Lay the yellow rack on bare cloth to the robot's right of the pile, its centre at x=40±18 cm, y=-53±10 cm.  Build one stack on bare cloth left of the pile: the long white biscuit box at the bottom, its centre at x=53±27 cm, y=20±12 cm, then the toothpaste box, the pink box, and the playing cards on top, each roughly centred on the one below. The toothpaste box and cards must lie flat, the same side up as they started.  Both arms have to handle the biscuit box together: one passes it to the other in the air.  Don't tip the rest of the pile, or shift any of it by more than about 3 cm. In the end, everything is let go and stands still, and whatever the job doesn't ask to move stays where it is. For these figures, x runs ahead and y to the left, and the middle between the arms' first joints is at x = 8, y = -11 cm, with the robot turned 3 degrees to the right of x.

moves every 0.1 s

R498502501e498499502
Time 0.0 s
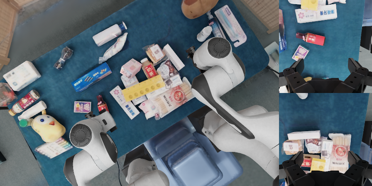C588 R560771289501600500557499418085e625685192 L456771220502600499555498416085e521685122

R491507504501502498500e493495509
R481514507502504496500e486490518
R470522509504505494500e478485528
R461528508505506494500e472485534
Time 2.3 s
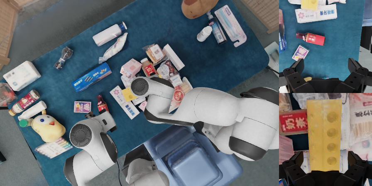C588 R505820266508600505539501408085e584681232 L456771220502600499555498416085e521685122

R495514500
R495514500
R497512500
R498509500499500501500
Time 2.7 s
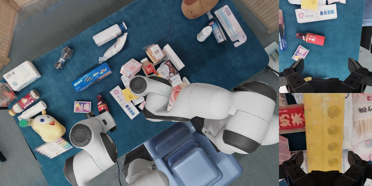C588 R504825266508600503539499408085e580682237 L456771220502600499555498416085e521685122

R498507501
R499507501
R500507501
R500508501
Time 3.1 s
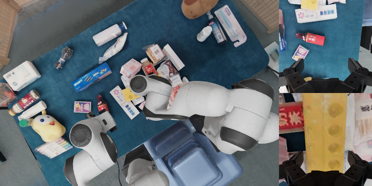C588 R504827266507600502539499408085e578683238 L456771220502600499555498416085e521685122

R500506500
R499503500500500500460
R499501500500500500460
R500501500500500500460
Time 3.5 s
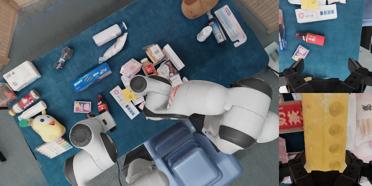C588 R503828266507600502539499408069e578684239 L456771220502600499555498416085e521685122

R500501500500500500460
R500501500500500500460
R500501500500500500460
R500501500500500500460
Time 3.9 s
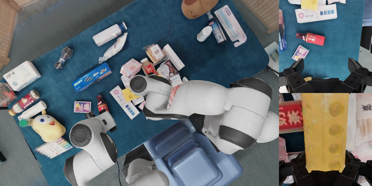C588 R503828266507600502539499408066e578684239 L456771220502600499555498416085e521685122

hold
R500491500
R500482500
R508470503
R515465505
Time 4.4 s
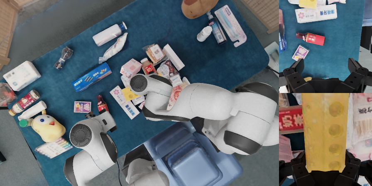C588 R505821267507600502539499408066e582681235 L456771220502600499555498416085e521685122

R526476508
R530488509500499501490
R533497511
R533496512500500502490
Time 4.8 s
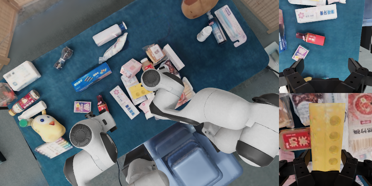C588 R515817271507600502540499408060e590678228 L456771220502600499555498416085e521685122

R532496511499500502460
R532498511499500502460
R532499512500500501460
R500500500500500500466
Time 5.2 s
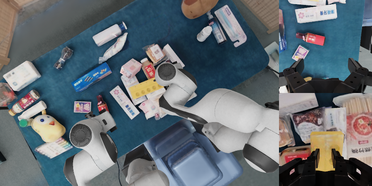C588 R529816277505600501539499408025e596677223 L456771220502600499555498416085e521685122

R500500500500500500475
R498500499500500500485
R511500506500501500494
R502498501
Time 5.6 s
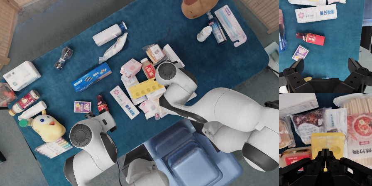C588 R529817277505600501539499408001e596677224 L456771220502600499555498416085e521685122

R498498497
R500498499
R500498499
hold
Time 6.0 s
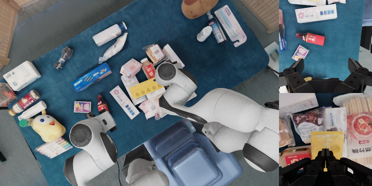C588 R529817277505600501539499408001e596677223 L456771220502600499555498416085e521685122

hold
hold
hold
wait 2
R493500497501499499540
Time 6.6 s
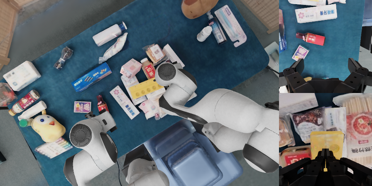C588 R528816277505600501539499408003e596677223 L456771220502600499555498416085e521685122

R485500493502499497540
R479500490502500496540
R480500492502500497540
R485500495502500498540
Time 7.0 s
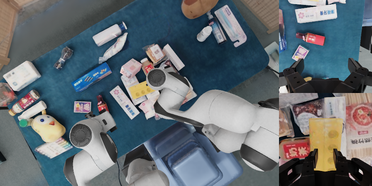C588 R521816273509600504540500408035e593678225 L456771220502600499555498416085e521685122

R489501496502500498540
R491501497501500498540
R492501498500500499536
R493501498500500499527
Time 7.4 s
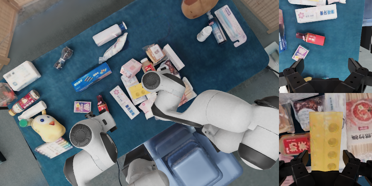C588 R519816272511599505540500408067e591678226 L456771220502600499555498416085e521685122

R492501497501500499518
R492501497501500498509
R492501498
R494501498
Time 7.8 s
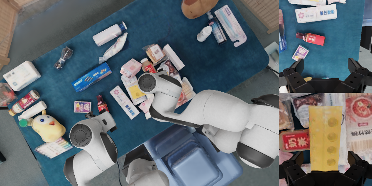C588 R516816270512599506540500408085e590678227 L456771220502600499555498416085e521685122

R496501499
hold
hold
hold
R495506500500501499500
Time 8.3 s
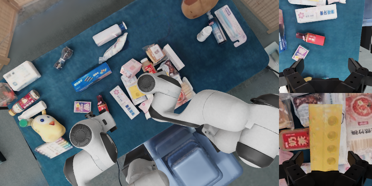C588 R515816270513599506540500408085e589679228 L456771220502600499555498416085e521685122

R491512499
R492518500499501499500
R495517501
R498514502
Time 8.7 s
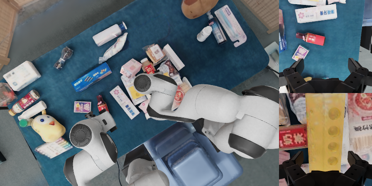C588 R513822269514599505539499408085e584681234 L456771220502600499555498416085e521685122

R497511501500501500500
R498507501
R499506501
R500506501
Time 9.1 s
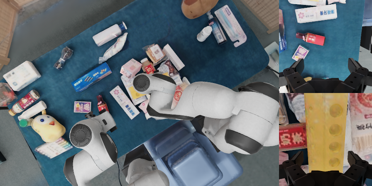C588 R512825269514599504538499408085e582682236 L456771220502600499555498416085e521685122

R501509501
R501509501
R500507501
R500503500500500500460
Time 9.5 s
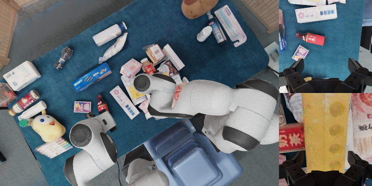C588 R513828270514599504538498408085e581683238 L456771220502600499555498416085e521685122

R500502501500500500460
R500501501500500500460
R499501501500500500460
R499501500500500500460
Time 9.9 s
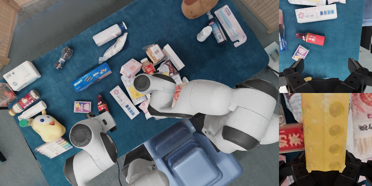C588 R513828270514599504538498408066e581683238 L456771220502600499555498416085e521685122

R500501501500500500460
R500501501500500500460
hold
R500491500
R500481500
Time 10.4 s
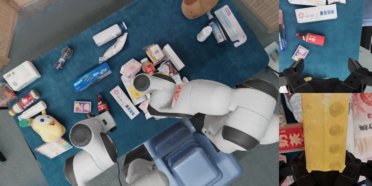C588 R513828270514599504538498407066e581683238 L456771220502600499555498416085e521685122

R509470503
R518467505500500501490
R529479509
R533490510499499503490
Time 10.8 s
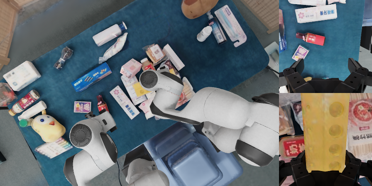C588 R520817273513599504538499408066e591678227 L456771220502600499555498416085e521685122

R534498511
R533498513500500503490
R532497512
R532498512499499502490
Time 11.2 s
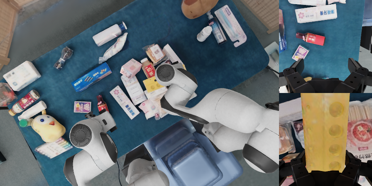C588 R534817279511599503538499408066e597677222 L456771220502600499555498416085e521685122

R533498512499499502490
R533499513
R533498512500500502490
R533499512500500503490
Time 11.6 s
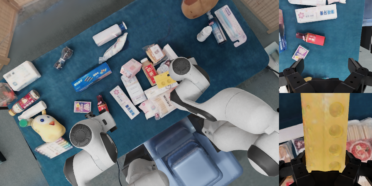C588 R546817284509600502539499408066e601677219 L456771220502600499555498416085e521685122

R533498513
R533499512500499502490
R532498512
R533498513500499502490
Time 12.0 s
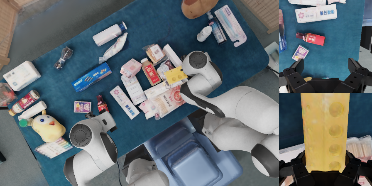C588 R561817290506600502539499408066e606677216 L456771220502600499555498416085e521685122

R534499513
R533499513500500502490
R533499513500500502490
R533498512
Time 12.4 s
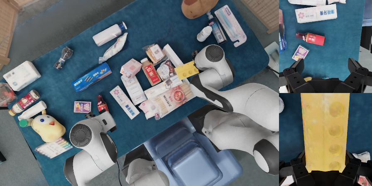C588 R575817296504600501539499408066e609677216 L456771220502600499555498416085e521685122

R533498512500499502490
R532498512
R532502513500499502490
R532506513500499502490
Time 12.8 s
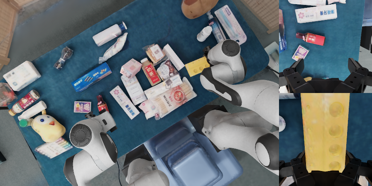C588 R587817300502600501540500408066e611677216 L456771220502600499555498416085e521685122

R527517512
R522524510500500501490
R514531507
R510530506
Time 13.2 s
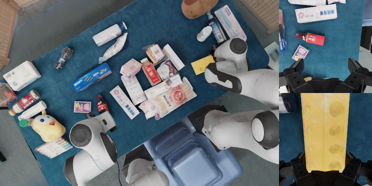C588 R597826304500600500540500408066e608677230 L456771220502600499555498416085e521685122

R504518504
R500515503
R499514502
R501518501
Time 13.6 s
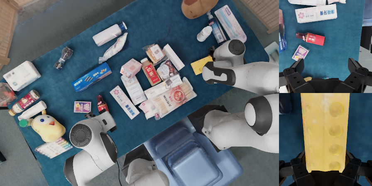C588 R598834305500600500540500408066e604679241 L456771220502600499555498416085e521685122

R501515502
R499506502
R498505501
R499506500
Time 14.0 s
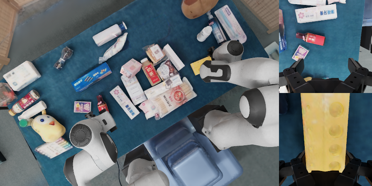C588 R598839305500600500540500408066e601681247 L456771220502600499555498416085e521685122

R499507501
R499507501
R499506501
R500507501
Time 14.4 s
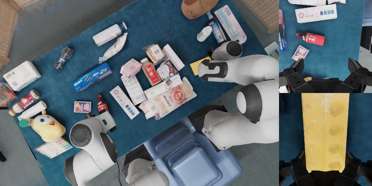C588 R598842305500600500540500408066e599683251 L456771220502600499555498416085e521685122

R499504501
R500503501
R500503501
R500503501
R500503501
R500503501
R500503501
R500503501
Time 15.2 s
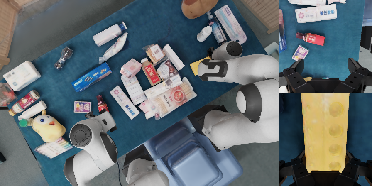C588 R598842305500600500540500408066e599683251 L456771220502600499555498416085e521685122

R499502502500500500519
R498500503500499500519
R498500503500499500519
R498500501500500500513
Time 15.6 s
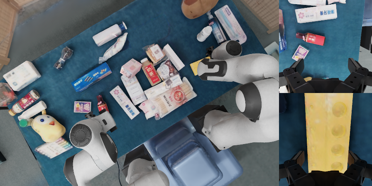C588 R598842306500600500540500409083e599683252 L456771220502600499555498416085e521685122

hold
hold
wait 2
R500490500
R500481500
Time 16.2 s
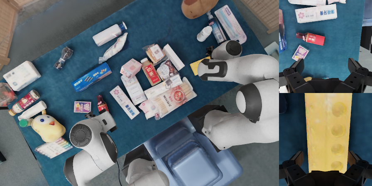C588 R598840306500600500540500408085e601682248 L456771220502600499555498416085e521685122

R496463497
R493453493500499501500
R485459489
R480473486500499500500
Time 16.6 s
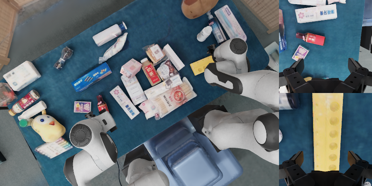C588 R594824303499600501541501409085e609677227 L456771220502600499555498416085e521685122

R474489485
R471492484500499499500
R471494483
R470497483
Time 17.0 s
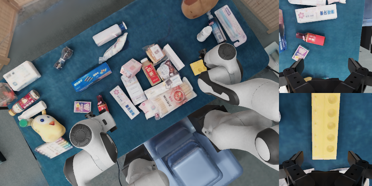C588 R583821298500600501542500409085e610677220 L456771220502600499555498416085e521685122

R470499483500499500500
R470498484
R470497484
R471497483500499501500
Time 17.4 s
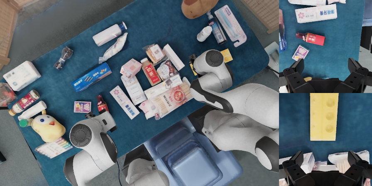C588 R569821290500600501544501410085e610677218 L456771220502600499555498416085e521685122

R470498483
R471498483
R470499483499500500500
R472499485499499500500
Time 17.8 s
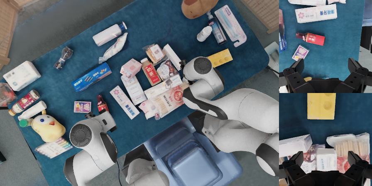C588 R557820282499600500545500411085e609677217 L456771220502600499555498416085e521685122

R482499492
R486501494
R487503493
R484503491
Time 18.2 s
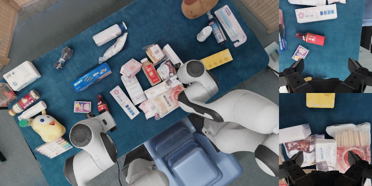C588 R551821279500600500545500411085e607677218 L456771220502600499555498416085e521685122

R487503494
R492501497
R494503498
R495505498
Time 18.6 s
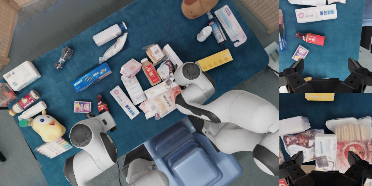C588 R548821277500600500545500411085e605677220 L456771220502600499555498416085e521685122

R496507498
R495507498
R495506498
R496504499
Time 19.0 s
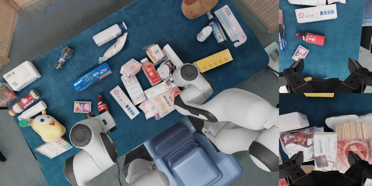C588 R547824276500600500545500411085e602677222 L456771220502600499555498416085e521685122

R497501500
hold
hold
hold
hold
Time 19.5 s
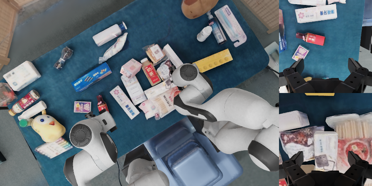C588 R546825277499600500545500411085e601677223 L456771220502600499555498416085e521685122

R501505500500499499485
R502510501500500499485
R502515502500500500488
R501514503
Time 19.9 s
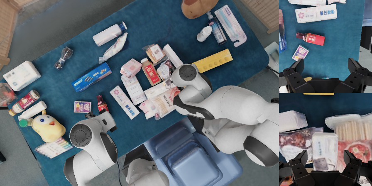C588 R547829276500600499545500411070e598677227 L456771220502600499555498416085e521685122

R501511502
R501508501
R501507501
R501507502
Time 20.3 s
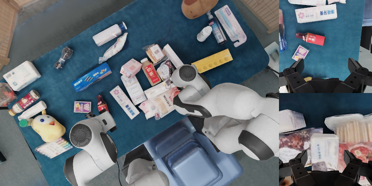C588 R547832276500600499545500411070e595678230 L456771220502600499555498416085e521685122

R501508502
R500508502
R500506501
R500502501501500500460
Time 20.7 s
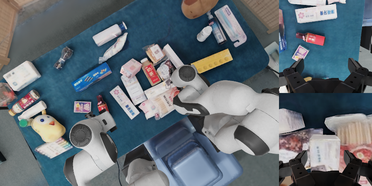C588 R547835276500600500546500411069e592679233 L456771220502600499555498416085e521685122

R500500501501500500460
R501500501500500500460
R501500501500500500460
R501501501500500500460
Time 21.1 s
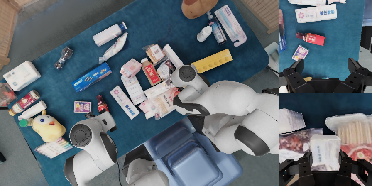C588 R547834277500600500545500411045e592679233 L456771220502600499555498416085e521685122

R501501501500500500460
R501501500500500500460
R501501500500500500460
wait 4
R501496500 L506505504501500499500
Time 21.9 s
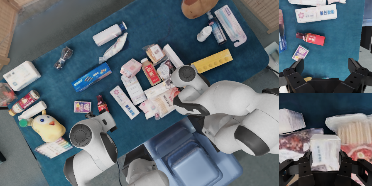C588 R547834277500600500545500411046e593679232 L456771220502600499555498416085e520685122

R501492500 L511510508502500497500
R501478500 L519517514503499496500
R500466500 L521519517503499496500
R496462497500498500490 L524520518504499495500
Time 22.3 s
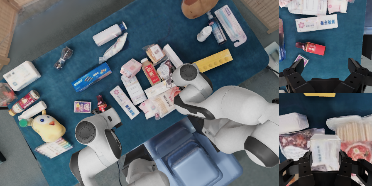C588 R547825277500600500546500411046e600677225 L464777226508600503555499417085e518684123

R492465495500496500490 L523520518504499495500
R486475494500496500490 L522520517504499495500
R482481494499497500490 L523520518504499495500
R479488491499497500490 L523520518504499495500
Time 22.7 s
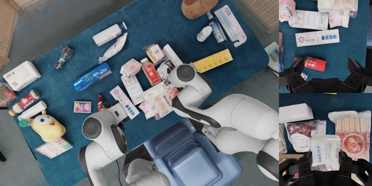C588 R541816275500600500551500414046e607677217 L473785233515598509556499417085e514682126

R477490491500496500490 L522520517504499495500
R476493491500496500490 L523520517504499495500
R476495491500497500490 L523520517504499495500
R476497492499498500490 L523520517504499495500
